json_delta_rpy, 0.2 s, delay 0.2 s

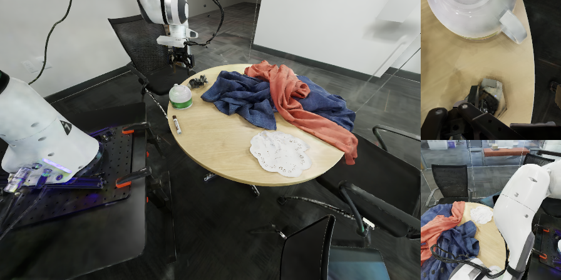R 408 453 93, -12 -17 -98, -79 62 -1, 88. Camera 343 -359 507, 17 60 -78, 96 -28 -1

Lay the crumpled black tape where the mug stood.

{"arm": {"position": {"x": 16.2, "y": 2.2, "z": -9.0}, "rotation": {"roll": 1.6, "pitch": -3.0, "yaw": -12.1}}}
